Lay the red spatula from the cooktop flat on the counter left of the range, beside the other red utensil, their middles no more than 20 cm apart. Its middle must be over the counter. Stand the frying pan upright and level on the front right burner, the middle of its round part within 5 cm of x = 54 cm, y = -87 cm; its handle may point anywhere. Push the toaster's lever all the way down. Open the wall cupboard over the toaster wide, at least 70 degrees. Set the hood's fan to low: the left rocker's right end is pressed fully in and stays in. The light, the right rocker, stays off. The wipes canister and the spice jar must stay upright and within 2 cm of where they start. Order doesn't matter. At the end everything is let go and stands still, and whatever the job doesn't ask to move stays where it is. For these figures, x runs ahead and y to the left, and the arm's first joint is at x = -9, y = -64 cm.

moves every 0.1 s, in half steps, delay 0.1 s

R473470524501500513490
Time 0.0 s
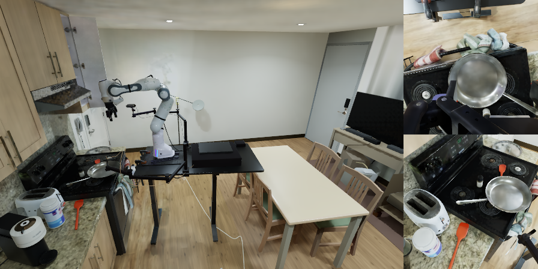C523 R300636662509600503496503400089e409576692

R447440549501502527490
R424412571502502540481
R417394583503502547491
R418386588503500550482
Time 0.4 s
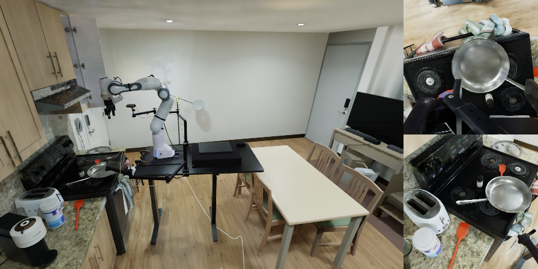C523 R290628670495600503494502400069e410577692

R421386585505500548490
R421388585505500548481
R421388585505502548490
R419390583506502550481
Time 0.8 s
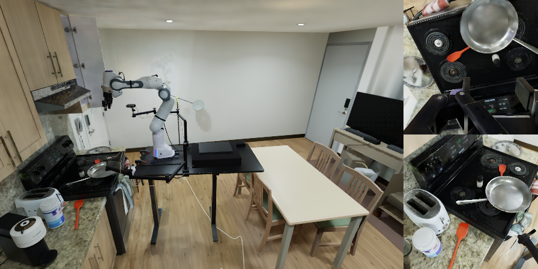C523 R275611683468595503493501400050e413577693

R419390583508502548490
R422390584506502547481
R422390584506502547490
R421388585506502547482
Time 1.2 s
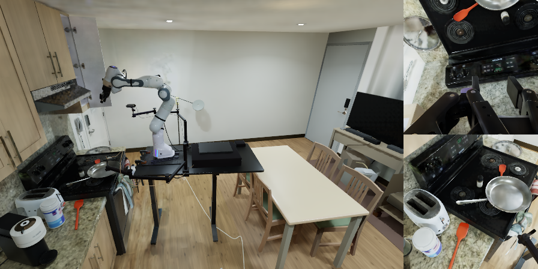C523 R264598694449586505491500400031e413577693

R417390583508502545491
R410392579508502545483
R401396576508502543491
R388402572506502541485
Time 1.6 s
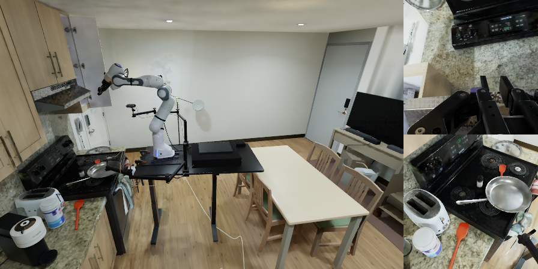C523 R252582705430571507490499400014e410577694

R380404569508504540492
R382418556505504534488
R386430543505502528495
R393438533505502526500
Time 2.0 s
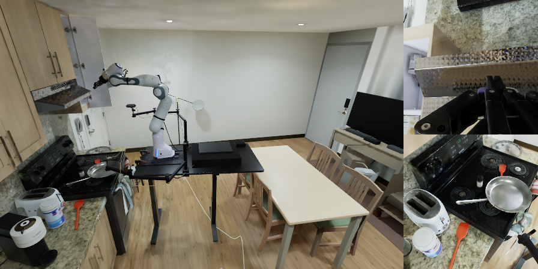C523 R237571715418556510488500401001e402575695

R422452520504500518500
R422458514504500516500
R418458510501500516500
R406454510503500517498
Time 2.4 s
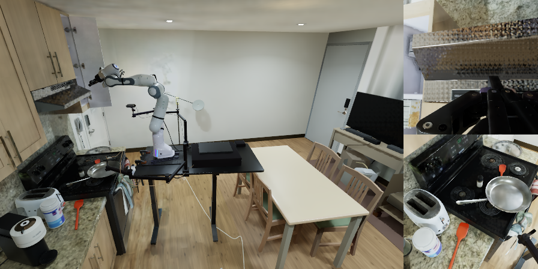C523 R224566718413549512487501401001e390574696

R423462507500500514498
R416466506500502514498
R409466504500502514498
R405464503498502516498
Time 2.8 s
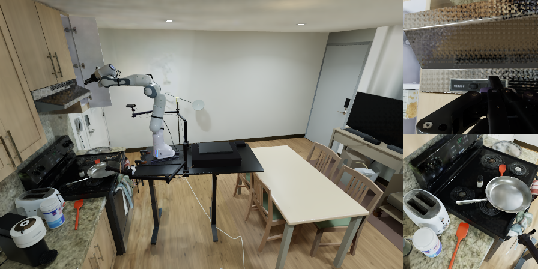C523 R215564719411544513486502401001e382574696

R419468503498502513498
R424470504497502511498
R432470504497502511498
R441468505496502513498
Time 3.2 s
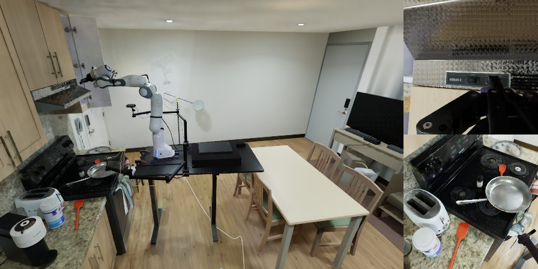C523 R205562719410541514486503401001e373575696

R448470503494502511498
R455474502493502510498
R460476502494502508498
R466476502494502508498
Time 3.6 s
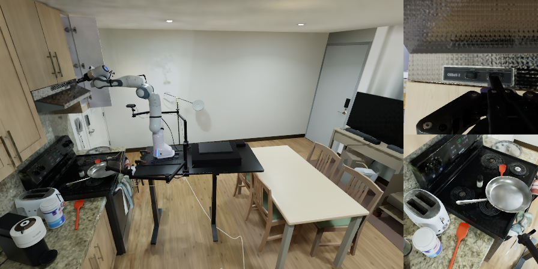C523 R199561719409538515486503401001e367576696

R469478502494502508498
R470478504494502508498
R470480504494502508498
R476480504494502508498
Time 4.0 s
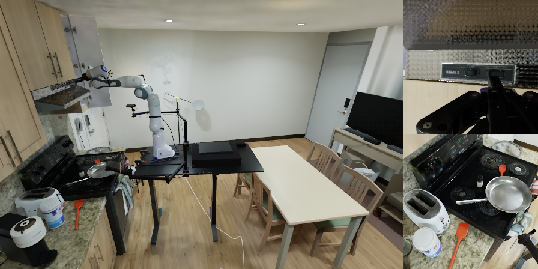C523 R196560719408537515485503401001e364577696

R480482502496502507498
R487484501494502506498
R490484501494502506498
R493484501494502506498
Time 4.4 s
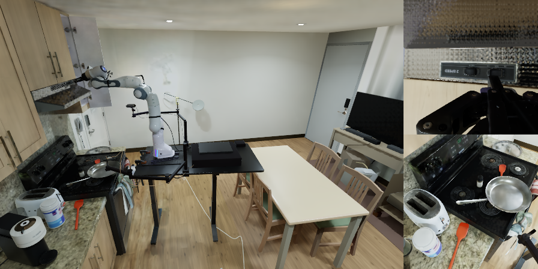C523 R195560719408536515485502401001e362577696

R493484501496502504498
R493488501
R493492501
R494496503
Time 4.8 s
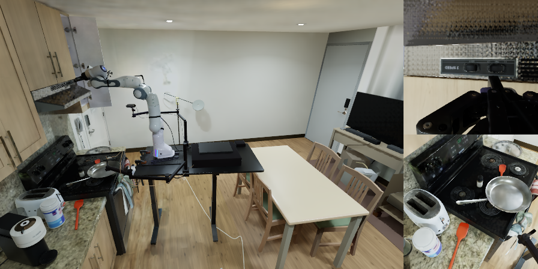C523 R194558719407535515484501401001e361578696

R496500501
hold
hold
hold
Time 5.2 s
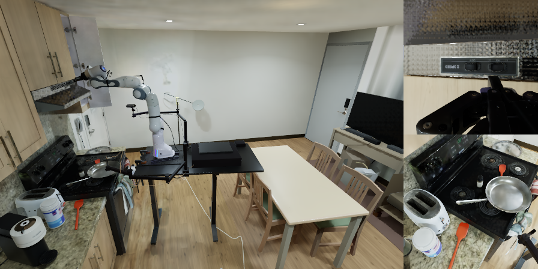C523 R193558720407535515484500401001e360578696

R504500499
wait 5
R489508500
R473516501
R459524504
R446528505
R440526507
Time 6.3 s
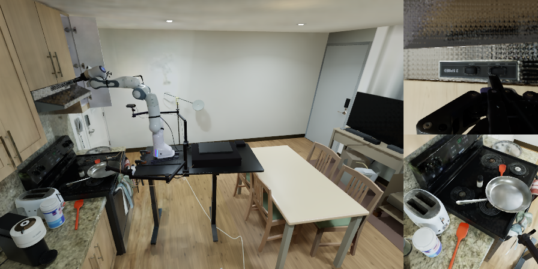C523 R191561720408536515484499401001e358579696

R442522509
R455512508
R463510508
R470508507
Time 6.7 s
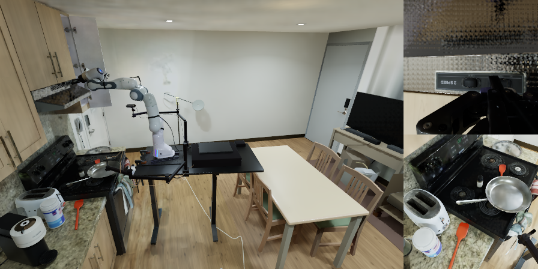C523 R184565721408536515483499401001e352581696

R476508507
R480506505
R480502502
R479498498
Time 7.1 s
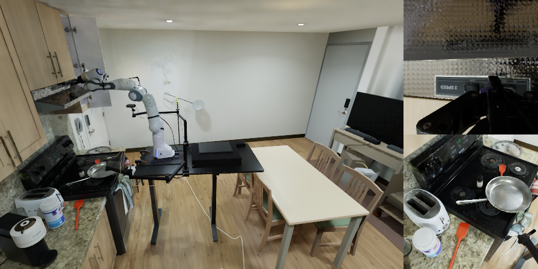C523 R182566722408536515483498401001e350583696

R479496498504496501498
R477498497
R480500497
R480500497
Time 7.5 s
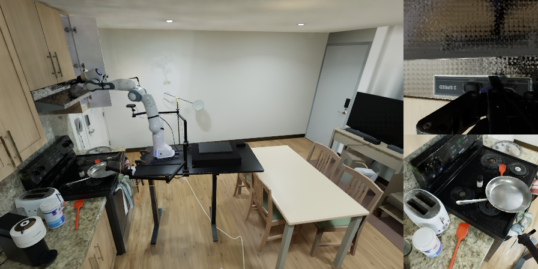C523 R181566721408535515483498401001e348583696

R483500497
R486500497
R487500498
R489502497
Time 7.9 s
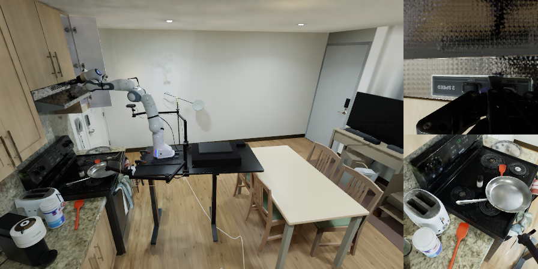C523 R180566721407535515483498401001e347584697

R490502498
R493502498
R494502500
hold
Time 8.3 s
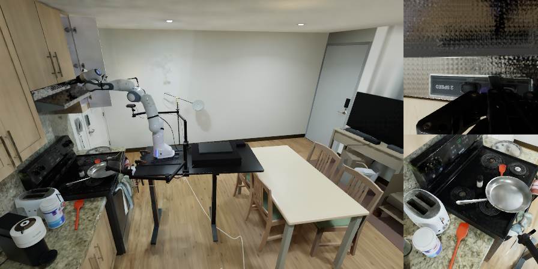C523 R179566721407534515484500401001e346585697

hold
hold
hold
hold
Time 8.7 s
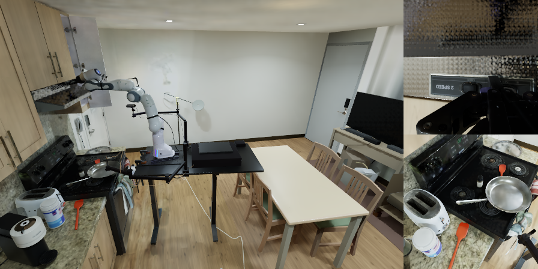C523 R179566721407535515484500401001e347584697

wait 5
R516502499
R531502503
R562480493
R594460482
R602454482
R601462486
R578488494
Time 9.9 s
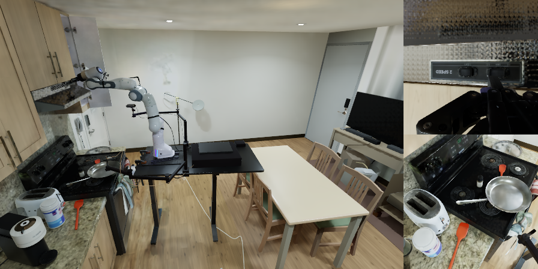C523 R188557718406533513486499401001e353581696

R554508501
R535518505504504496498
R525520506503504497498
R524516507
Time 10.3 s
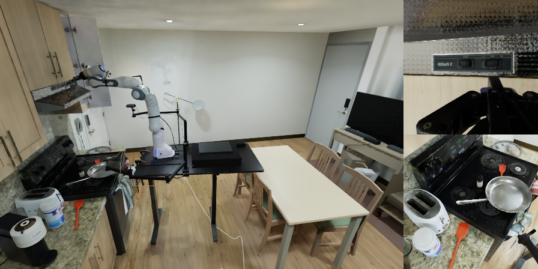C523 R190557718407534513486499401001e358579696

R524510507
R524506507
R520508506
R511512506
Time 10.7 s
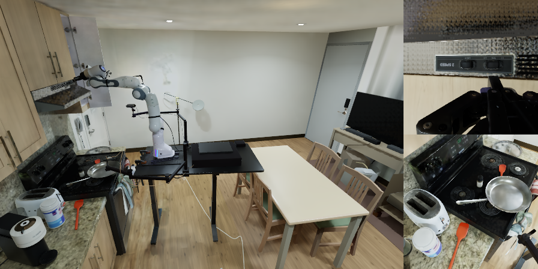C523 R193557718407534514485500401001e359578696

R503512503
R496510501
R493504498
R493498498
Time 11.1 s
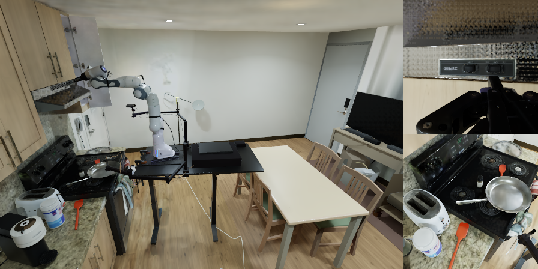C523 R194559719407535514484500401001e362578696

R494496500
R494494503
R494494503
R494496503
R494496500
R494496500
R494496500
R494496500
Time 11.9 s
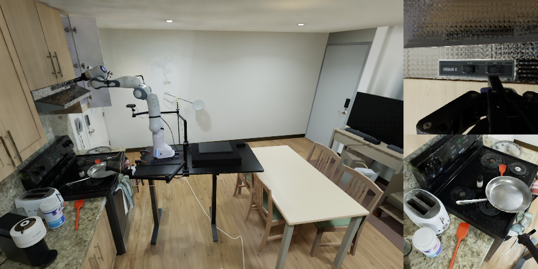C523 R194559719407534514484500401001e361578696

R494498500
R494500500
R494502500
R496502501
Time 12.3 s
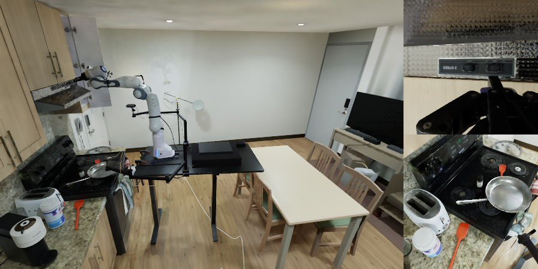C523 R193558719407534514484500401001e361578696

hold
hold
hold
hold
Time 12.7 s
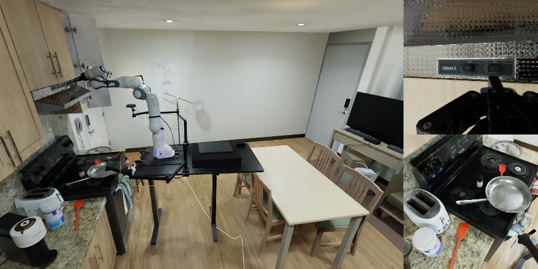C523 R193558719407534515484500401001e361578696

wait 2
R531508506500502494498
R561514508499506490498
R589522511499508487498
R589524509497506489498
R606530506496506487498
R614538506496506484498
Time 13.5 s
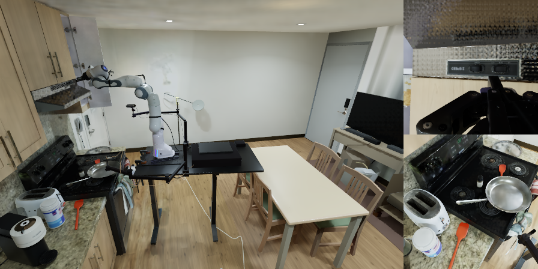C523 R200558721409537518481500402001e367576696

R623544506495506483498
R605540505496504484498
R607546502496506484498
R608552499496510484498
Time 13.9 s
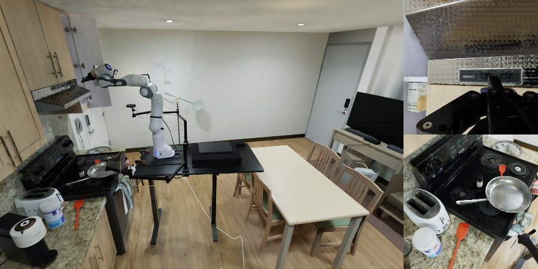C523 R212561723412543520478500402001e379574696

R613560499496512484498
R595552495496508487498
R592562489496510487498
R589576486496514487498
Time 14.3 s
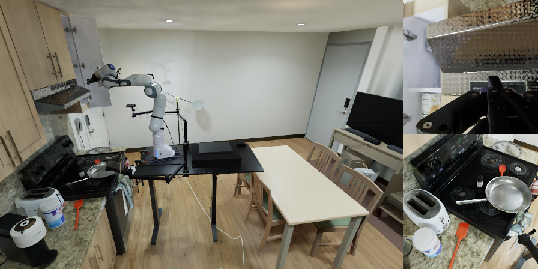C523 R223566724416548524473499404001e388573695

R591588485496518484498
R577576484496514487498
R565580481497516489514
R557588478496518490500
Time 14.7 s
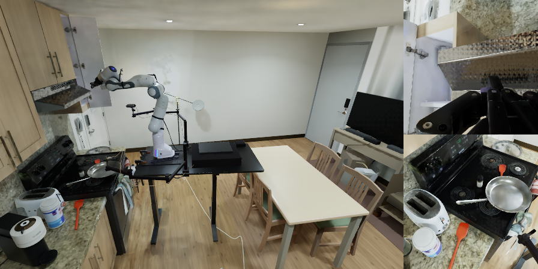C523 R231576723420553529465498406002e395574693

R551602475496522490500
R546586478497518491490
R540586478499518493492
R536588479499520493492
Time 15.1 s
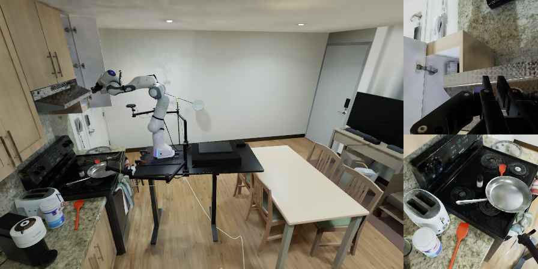C523 R233588720425557534456497410005e397574690

R534598475499524493500
R533582479499518493500
R530582479499518493500
R527584482499520493500
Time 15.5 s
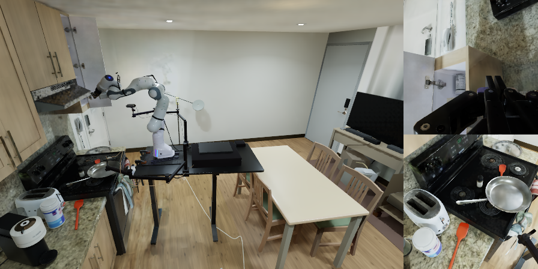C523 R234599717431560540448496415007e396574687

R526594481499524493500
R522580482500518494500
R517584481499518493506
R514588483499520493506
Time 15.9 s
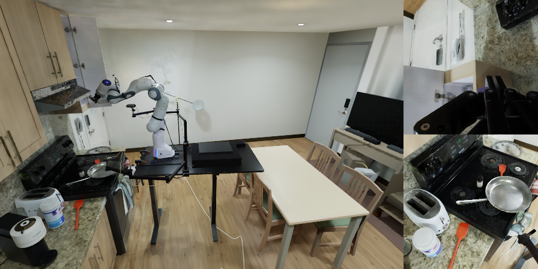C523 R236610714436562545440496420007e395574685

R513598482499524493505
R510582485499518493500
R509586483497516491500
R509588486497516491500
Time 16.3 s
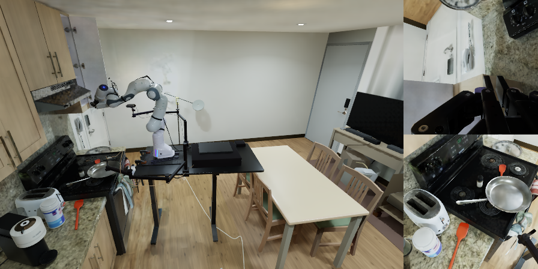C523 R236622711443565549432496427013e391574684

R509598486496518490500
R507582487497514491500
R504584487494514491506
R503586489493514490506
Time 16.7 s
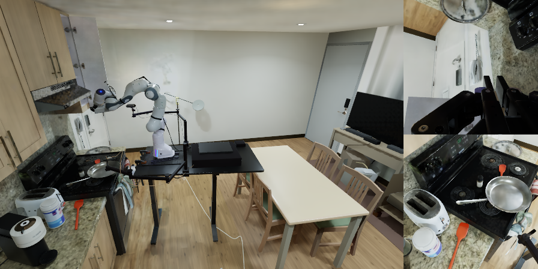C523 R236634708449569551427496432013e386574684

R502596487492516489505
R500578489493512490500
R496580490490510490500
R493582490487508490500
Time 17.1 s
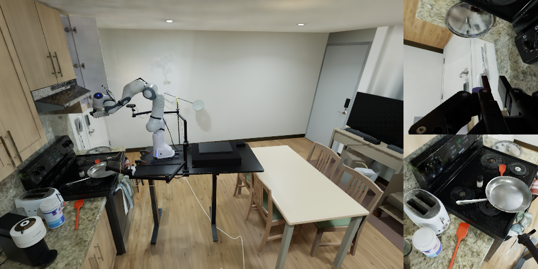C523 R236646706456574550422496437018e380574686

R490590490486510488500
R492574489487508490500
R489580486483506488506
R488584484479506487506
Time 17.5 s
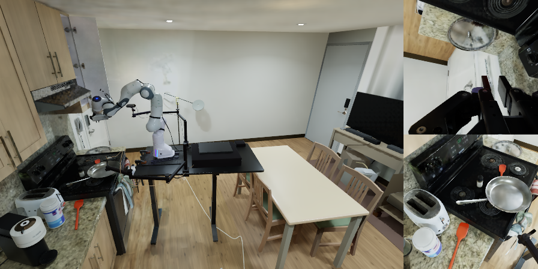C523 R234658706461579547420495441018e373575689

R486594483475506485506
R489576483478504488500
R485580484475502488500
R482584484471500487500
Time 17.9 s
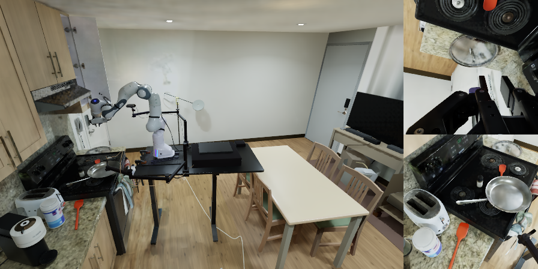C523 R232669705467585541417495444024e365576693

R480594486468498487500
R483574488475496488500
R479578490472494488506
R478580485468494487506
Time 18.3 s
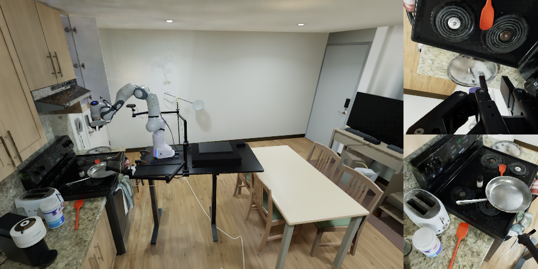C523 R229683705473592528416492446027e357580697

R476584487465492487505
R472590488463492485500
R469596491461490485500
R469588488462490487500
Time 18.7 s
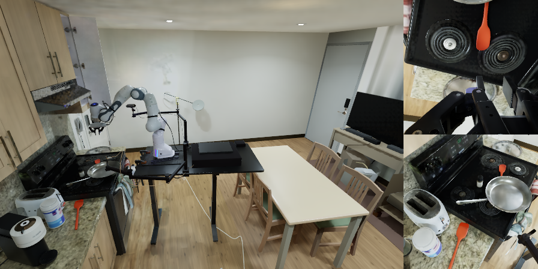C523 R227694705479597514416490446030e349584702

R466588485461490488506
R466590482461490488506
R466582480462490489505
R466584480459492489500
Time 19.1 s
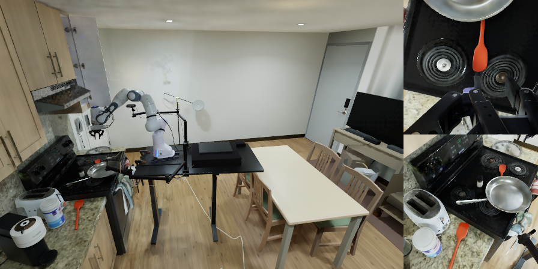C523 R223707706485599498417486446036e340592710

R466586480458492488500
R471578478459492487500
R471580478458490485505
R466580477456490487505
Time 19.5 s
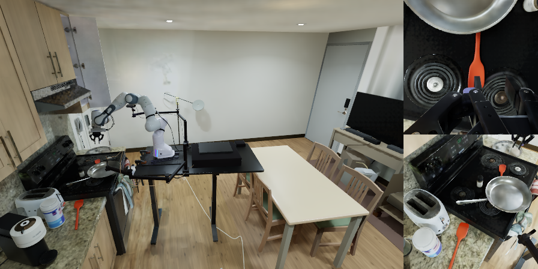C523 R219721707491598481417482447035e331603718

R468572475458490488505
R467576474456492489500
R465578473456492489500
R467578471456492489500
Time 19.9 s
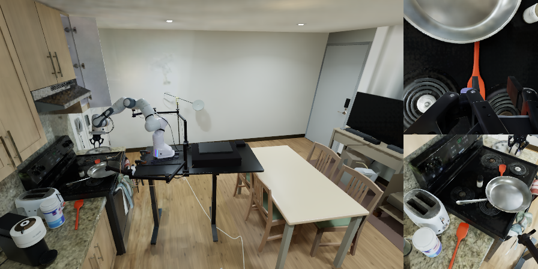C523 R216734707499594465417480448040e323617725

R468580467459492492500
R469582466462492495500
R472580463465494495500
R481578457472494497505
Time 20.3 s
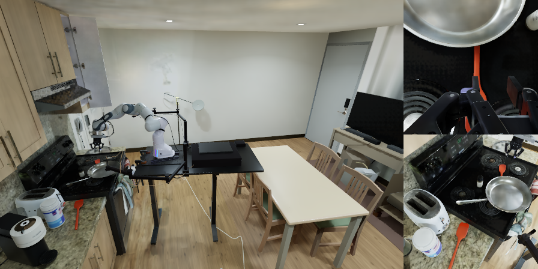C523 R214748707505588452417478450040e317634728

R485572453477496500505
R490564452483496503500
R491536456486496503500
R494526462489496503500
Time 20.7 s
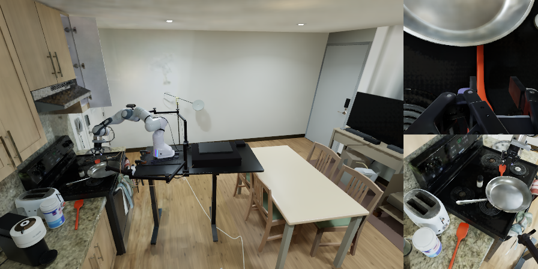C523 R214761703507584447416476451045e314647728

R492518466490496504500
R495516469491496506500
R495516469491496506500
R495516472491498506500
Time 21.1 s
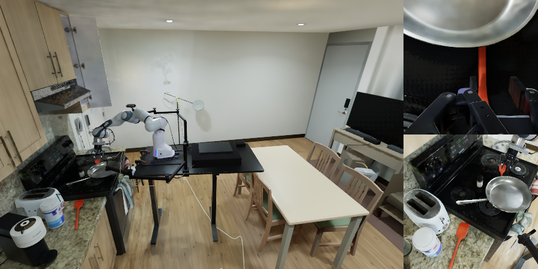C523 R215766702508584446416476450045e314651727

R493514473494498506500
R492512472494498506500
R492510472494498506500
R492510472493498507500
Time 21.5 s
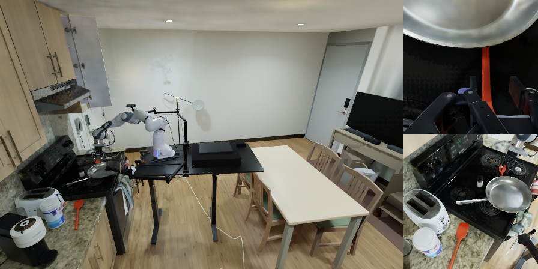C523 R215769701508584446416476451045e313653726

R492506474493498507500
R492502477493498507500
R490496479493498504500
R490492479493498504500
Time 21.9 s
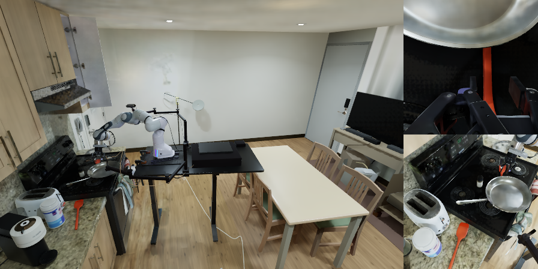C523 R215771700508584446416476451045e313654726

R490490479493498504500
R492490477493498504500
R493492481494498503500
R497496489
